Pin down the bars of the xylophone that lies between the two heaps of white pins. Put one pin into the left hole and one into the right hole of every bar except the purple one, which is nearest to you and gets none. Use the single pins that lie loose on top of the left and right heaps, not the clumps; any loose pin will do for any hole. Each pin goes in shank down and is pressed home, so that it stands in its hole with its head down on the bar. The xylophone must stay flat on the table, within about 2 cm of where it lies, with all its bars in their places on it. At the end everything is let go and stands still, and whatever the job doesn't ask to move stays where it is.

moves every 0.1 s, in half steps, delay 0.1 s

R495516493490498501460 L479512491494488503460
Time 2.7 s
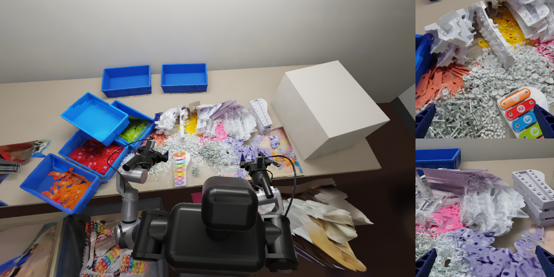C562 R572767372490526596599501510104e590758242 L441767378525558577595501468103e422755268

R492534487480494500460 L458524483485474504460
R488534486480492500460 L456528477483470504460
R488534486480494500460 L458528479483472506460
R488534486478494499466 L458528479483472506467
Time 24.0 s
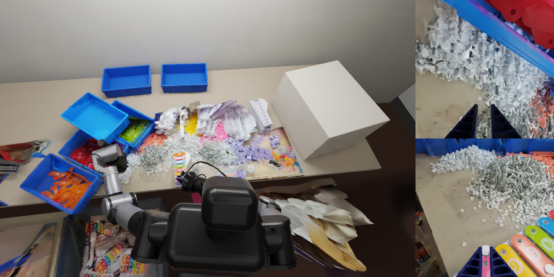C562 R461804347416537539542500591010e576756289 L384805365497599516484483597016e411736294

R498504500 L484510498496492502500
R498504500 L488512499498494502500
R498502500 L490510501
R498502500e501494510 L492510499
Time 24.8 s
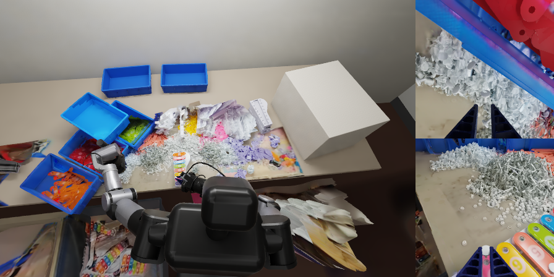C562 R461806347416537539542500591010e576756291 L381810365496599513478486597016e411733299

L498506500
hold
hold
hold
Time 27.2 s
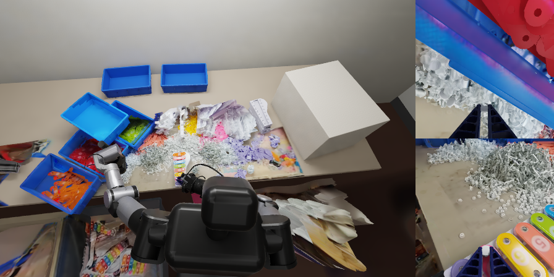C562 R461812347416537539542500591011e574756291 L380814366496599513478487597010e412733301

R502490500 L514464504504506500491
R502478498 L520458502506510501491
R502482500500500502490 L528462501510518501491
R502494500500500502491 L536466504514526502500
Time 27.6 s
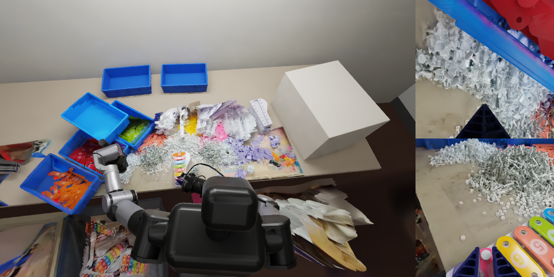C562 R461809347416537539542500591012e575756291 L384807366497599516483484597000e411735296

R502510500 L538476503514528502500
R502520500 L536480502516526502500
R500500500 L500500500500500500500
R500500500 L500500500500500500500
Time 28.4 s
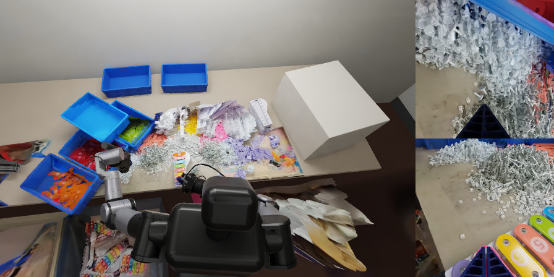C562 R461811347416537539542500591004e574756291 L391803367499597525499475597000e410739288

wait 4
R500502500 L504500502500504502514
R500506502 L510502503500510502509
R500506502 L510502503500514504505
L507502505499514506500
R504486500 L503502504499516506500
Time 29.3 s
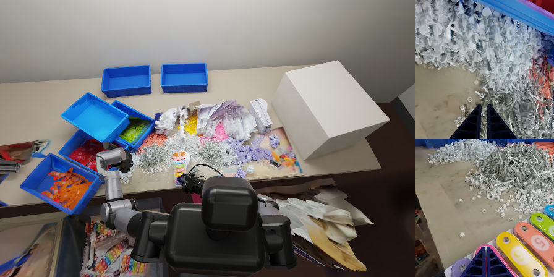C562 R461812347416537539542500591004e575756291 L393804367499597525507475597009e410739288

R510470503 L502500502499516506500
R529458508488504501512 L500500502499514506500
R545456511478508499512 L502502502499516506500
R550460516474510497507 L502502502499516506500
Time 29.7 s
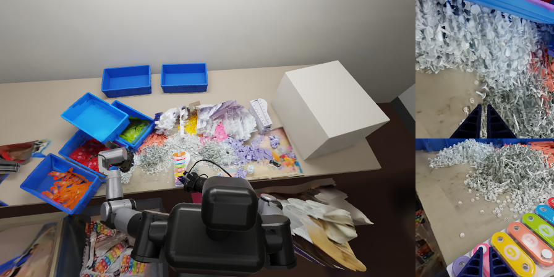C562 R466806348417540538544506590012e580754292 L393804367498597524519476595009e410739289

R549466514468512496500 L502502502499514506500
R549474514468514496500 L502500502501514508500
R547476514470516496500 L502500504501516508500
R551482514468516494500 L500504500499516506500
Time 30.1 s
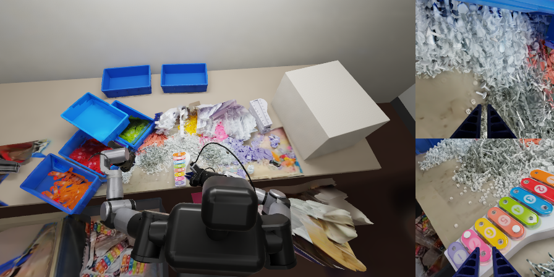C562 R477801350422551535553525581015e588750296 L394805368497597525531477592009e409739288

R552482516468518494500 L500504500497516506500
R556484519470520494500 L502504502497516506500
R559486515470518494500 L502502504499514506500
R562488518473520493500 L502502502499514506500
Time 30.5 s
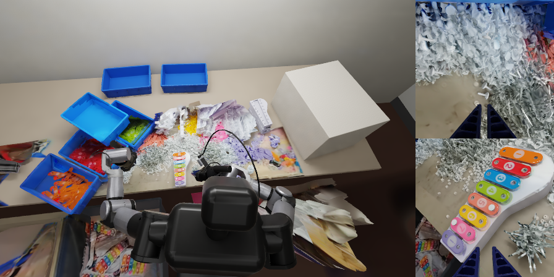C562 R488798353429563531564540565015e593746299 L395806368496597524543480588009e409738289

R562490520473522493500 L502504500499516508500
R562492518472522495500 L500504502499516508500
R568494522473522493500 L500504500499516506500
R570496522473524491500 L500504502497514506500
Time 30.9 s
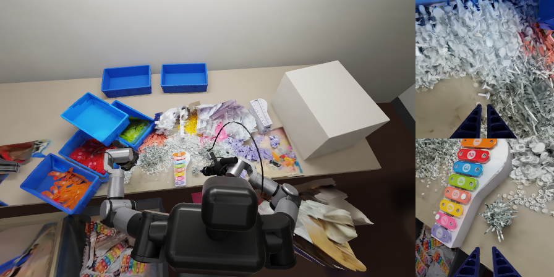C562 R502797356437573527575549544015e598741301 L396807368495597525554482582009e409738289

R570496522475524491500 L500506500497514506500
R568500520477524491500 L500504502499516506500
R570502521477526491500 L498504500499516508500
R570502519475528489500 L500506500497514508500
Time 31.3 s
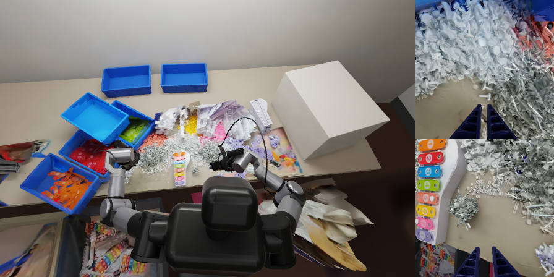C562 R516797360447582522584550520015e601736303 L397808369494597524564485576009e409738290

R570502521477528489500 L500506500497514506500
R566504520479528489500e501492506 L500506502499516506500
R568508518477528489500e497494508 L500506502499516506500
R564508518479528489500 L500506500497516506500
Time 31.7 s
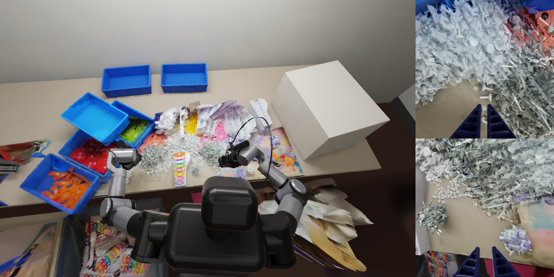C562 R531798363458589517590544494015e602733305 L397810369493597524573489568009e409738290

R564508520481530488500 L498506500497514508500
R562510518481530488500 L498506502499514508500
R560510517481530488500 L500506502499516506500
R557512515484532486500 L498506502497516506500
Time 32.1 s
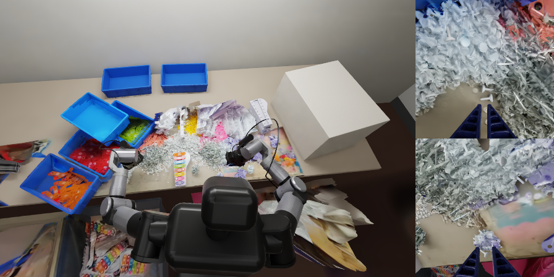C562 R544801366469594512589533469015e602731308 L398811369491597524580493559009e410738290

R553514514484532486500 L498508500497514506500
R551518512484530486500 L498508502499514506500
R551520512486532484500 L498508500497514506500
R547524510488528486500 L496508498497510506500
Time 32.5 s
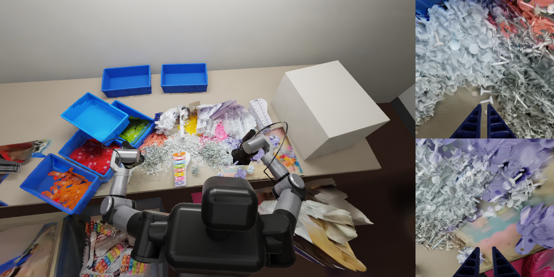C562 R555804369481598506581519445015e599728311 L398813369490597524587496550009e410738291

R541524509489524489500 L496506502500506504500
R528516505495516491500 L498504502
R520514504497510494500 L498506500500502502500
R520518504497510496500 L500506500
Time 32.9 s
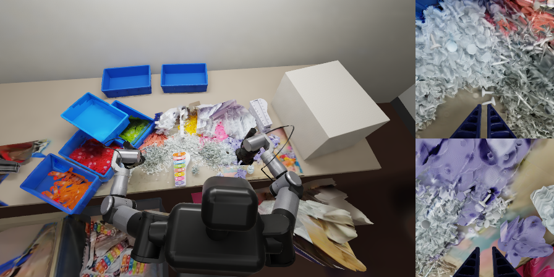C562 R562808370489599502574510433015e596728313 L398814369489597524589498546009e410738291

R515514506498508498500 L500506498498502502500
R512514503498504498500 L498506498
R508514503 L498504500
R508512503498504498500 L498504500
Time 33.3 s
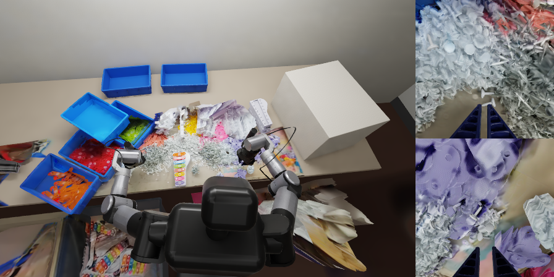C562 R565811371491600501571507430015e595728314 L398815369489597523589499545009e410738291

R506510503 L500504500
R504512502 L500504500
R504512500 L498504500
R504510500 L498504500
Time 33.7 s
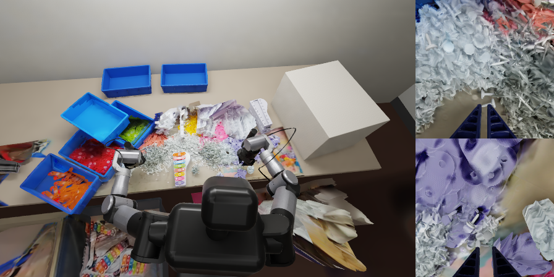C562 R566814371492600501570506429015e593728314 L398816369489597523589499545009e411738291

R502512500 L500506500
R502508498
hold
hold
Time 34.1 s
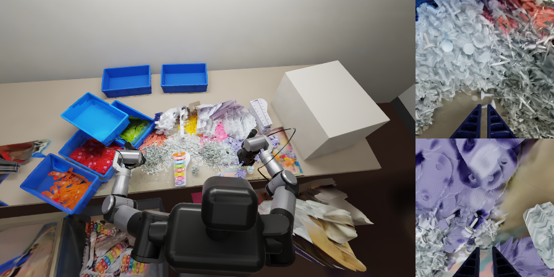C562 R566815371492600501570506429015e592729314 L398817369489597523589499545009e411738292

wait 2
R500504500 L498504502
R500508500 L496508502
R500512500 L496512500
R500510500 L498510500
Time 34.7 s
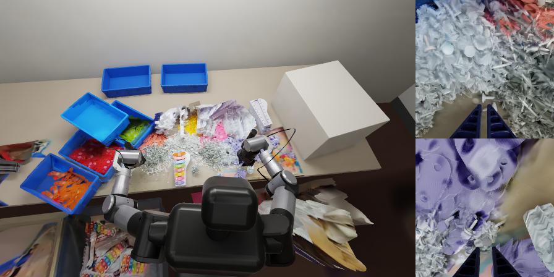C562 R566816372492600501570506429015e592729314 L398818370489597523589500545009e411738292

R500510498 L500508502
R498510500 L500510504
R498510500 L498508502
R500510500 L498508500
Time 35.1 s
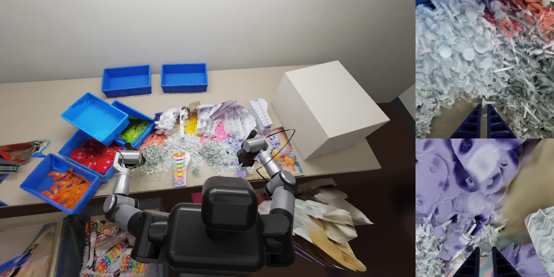C562 R566818371492600501570506428015e591730314 L398820370489597523589500545009e412739293

R500508500 L500508502
R498504500500500500484 L500506500
R500502500500500500484
R500502500500500500491
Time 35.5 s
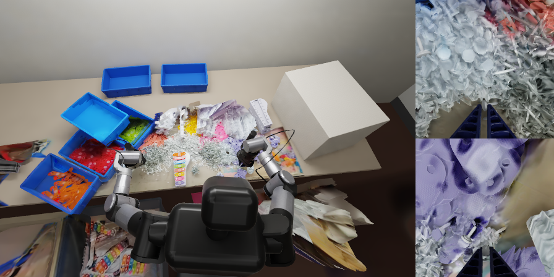C562 R566819371492600501570506429010e590730314 L397821370489597523589500545009e413739293

R500502500500500500491
R500502500500500500491
L500500500500502500491
L500500500500502500491
hold
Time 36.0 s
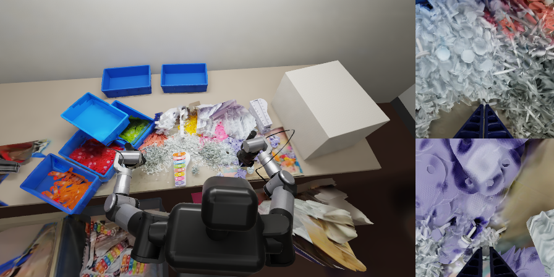C562 R566819371492600501570506429010e591730314 L397821370489597523590500544004e412739293

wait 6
R498486500 L500496498
R494470499 L500490496
R476452497503490504491 L499484494
R458444495505482509491 L497480492
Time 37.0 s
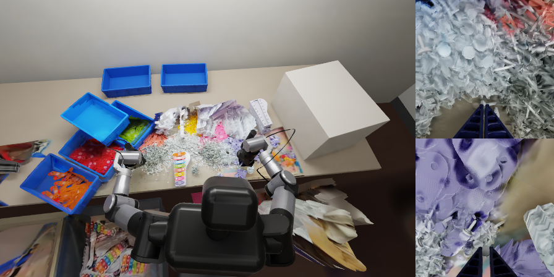C562 R565815371492600501570506429010e592729314 L397820369489597523590500544004e412739292

R470464496503488506491 L498486496
R464474496505484507491 L500492486
R451468492509472511491 L499496472
R443468491512466516491 L498506466
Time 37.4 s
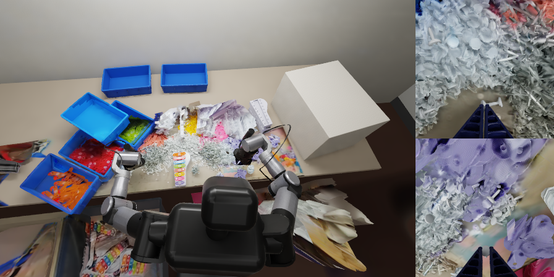C562 R557808370486599503579513440010e595728313 L397818366489597523590500544004e410739289

R449474492512468516491 L502512468
R447478492512468514491 L500512482
R445480491514468514491 L501510494
R441482491514468514491 L502506500
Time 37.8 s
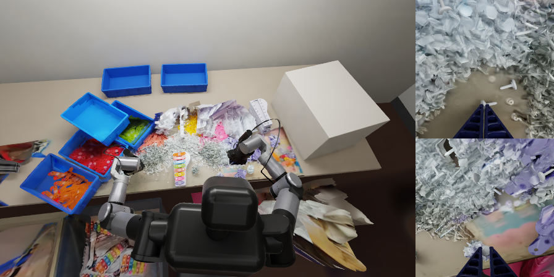C562 R546803368474596507589527463010e597729312 L397820361489597523590500544004e408740284

R441482491515470512491 L500506500
R435484490517470512491 L500502500500500500514
R433486486519468512491e491522489 L502500500500500500506
R433490486519470512491e489524489 L502492502
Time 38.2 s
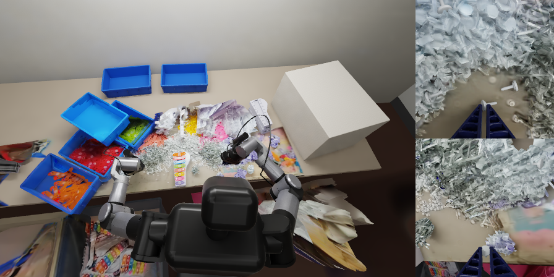C562 R533799367464592512592538488010e597731310 L397821361489597523590500544009e408740283

R431488488519472512491 L502484502
R431490488521470511491 L500486502500486496500
R429492485521470511491 L500494502499470494500
R429494485521472511491 L502498502499466492508
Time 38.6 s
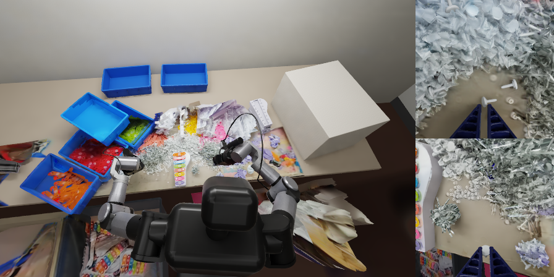C562 R519797364453587516588545514010e594735309 L397819361489597522586499551009e408740284

R429496487521472511491 L502498502499468492508
R429498485523472511491 L498498502497468494500
R431498486523474509491 L500498504497468492500
R431500484523474509491 L502498502499468492500
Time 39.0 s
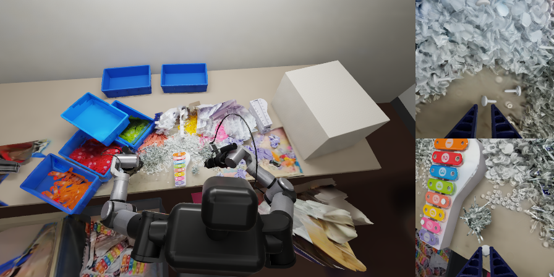C562 R504797362443580520579547540010e591739307 L397819361489598517571495570016e410741287

R431498486525474509491 L502498500499468492500
R435502486525476509491 L502498502497468492500
R435504486527476509491e474524485 L500498504497468492500
R439506487527476507491e474524485 L500498502499468492500
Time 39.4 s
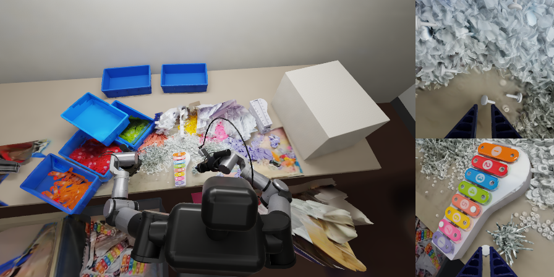C562 R490797360434571523566541563010e586742306 L397819361492599513552493585016e412741290

R441508487525478507491 L500498500499466494500
R445510489527480507491 L500498502497466494500
R447512488527480507491 L502498504497468492500
R451514488530480506491 L500498502499468492500
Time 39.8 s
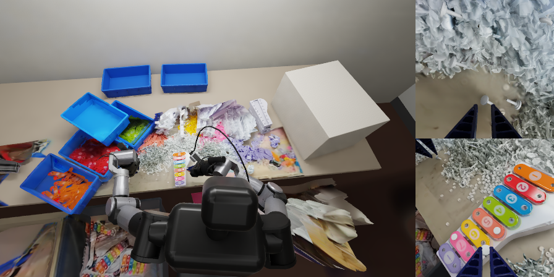C562 R477798358426562526552529580010e581746303 L397819361494599510529493596016e414741292

R453514490530482506491 L502498500499468492500
R453518488528484505491 L502498500497468492500
R457518491526486505491 L502498502497470492500
R477514493514492502491 L502498502498482496500
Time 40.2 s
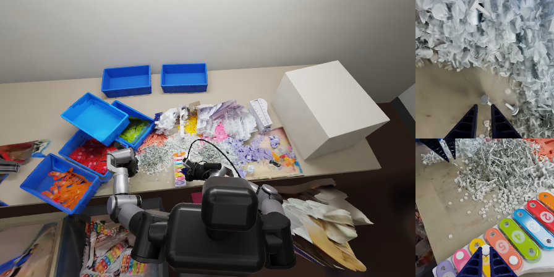C562 R467800356420552529540511591010e577749302 L397819361498600507505493600016e415740295

R482514496510494501491e491494509 L502500502498480496500
R478514497512492501491e489494511 L502500502499474494500
R484512496508494501491 L500498500499482494500
R488510499506498501491 L502498500499480494500
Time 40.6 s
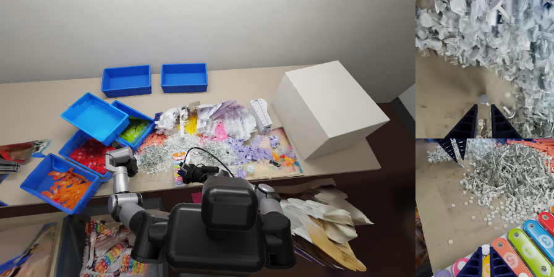C562 R462803355417549529534503594010e574749302 L396819361501600506489494599016e415740296

R488512499506498501491 L502498502499476494500
R488512497 L502498502498480496500
R494512499 L502500500498480496500
R494510499e497490512 L502500502499478494500
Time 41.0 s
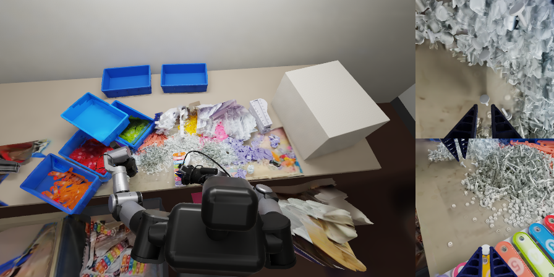C562 R460806355417547529533501594010e572749302 L396818361503600505474496596016e416739297

R496510500e496490514 L502498500499480494500
R498510500 L502498502499474494500
R498510502 L502500502499468492500
R498504500 L502500500498482496500
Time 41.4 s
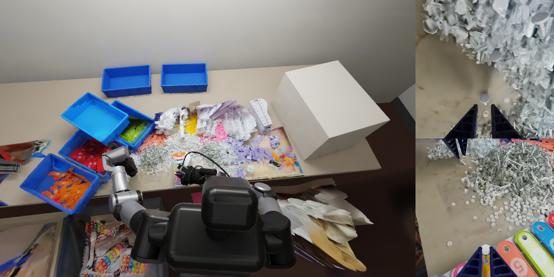C562 R459808354417547529533501594010e571748303 L396818361507600505456499590016e416739298

hold
L504498502
L502498502
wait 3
R502502500 L502504500
R502504500 L502510500
R502504500 L500512500
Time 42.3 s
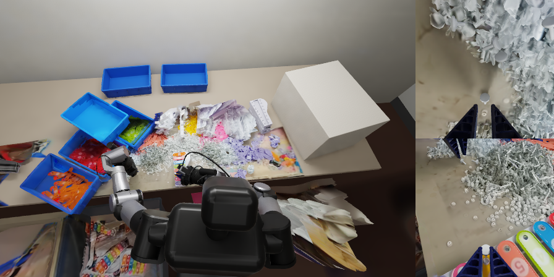C562 R459808354417547529533501594010e571748303 L397819361508600505452500588016e416739299

R504506500 L500512500
R506506501 L500512502
R504506500 L500510500
R502508500 L500508500
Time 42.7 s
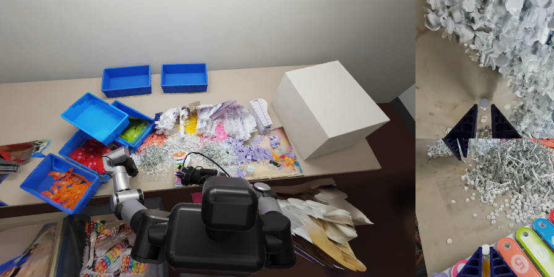C562 R460809354417547529533501594010e571748304 L397821361508600505452500587016e417739299

R500510500 L500510500
R498510500 L500506500500500500483
R498508502e494490513 L500502500500500500483
R498510500e496488514 L500500500500500500491
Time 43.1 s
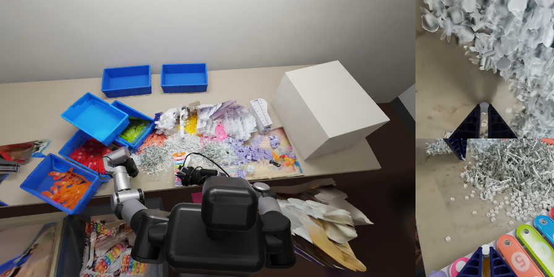C562 R460811354417547529534501594010e571747304 L397822361508600504451500587010e417739300

R502510500 L500500500500500500491
R502506500 L500500500500502500491
hold
hold
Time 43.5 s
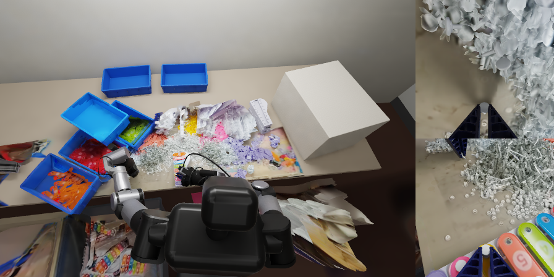C562 R460812354417547529533501594010e570746305 L397822361508600504452500588010e417739300

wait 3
R500500500502500500514 L500484500
R500500500502500500506 L502466500
R500490498 L513446506506506501491
R498478498 L526438505512514501491
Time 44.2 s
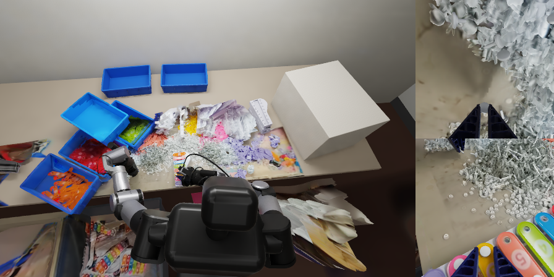C562 R460812354417547529533500594017e571746305 L398818361508600504453500588010e416739298

R500484500 L516460504510512501491
R500494500500500500491 L522472505512518503491
R502500500500500500491 L534468504518528504491
R500508500 L538468505522532505491e484510450
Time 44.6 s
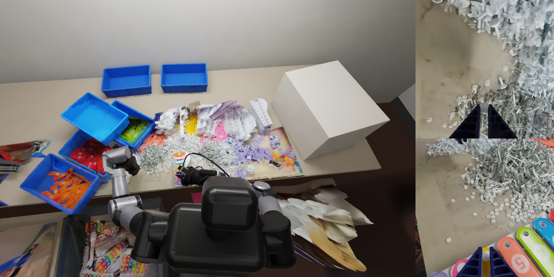C562 R460809354417547529533500594007e571747305 L403809362507599512465491593010e414742291

R500518500 L534474502519532506491e480504451
R502516500 L532478502519532510491
R502506500e499492510 L536480504521532511491
R506486503e511494505 L540482503521532511491
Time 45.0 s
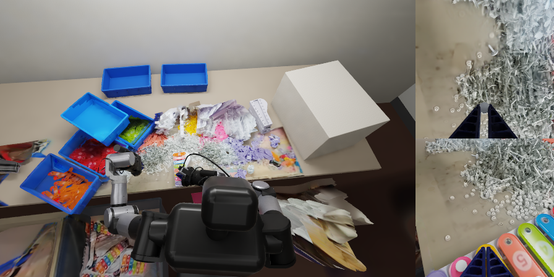C562 R460812354417547529534501594004e571746305 L410803363507596525489475596010e412744282

R512470503 L542482503519530510491
R530458506493504495512 L542484503519528512491
R548454506485506490512 L542488503519528512491
R533464508491504495507 L528494501511518507491
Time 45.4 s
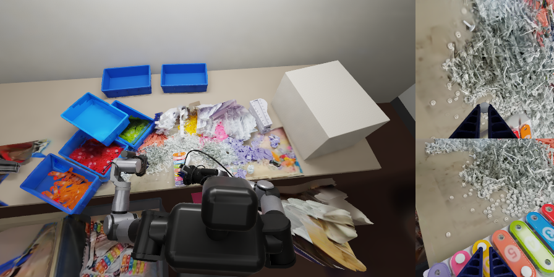C562 R465806355419551528535503594012e576745306 L419800364506592538512462592010e412747275

R535474508489506493500 L528494501511518509491
R555478509480512483500 L536490504515524512491
R545476513485508488500 L532494502511518507491
R541478511487508490500 L528494501511516509491
